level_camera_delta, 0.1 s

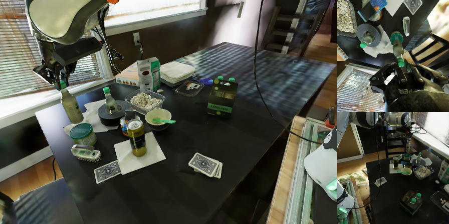R -362 254 506, -31 94 14, -39 1 -92, 26. Camera 526, -2 60 80, 100 4 0

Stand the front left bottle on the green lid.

R486529495499496499474
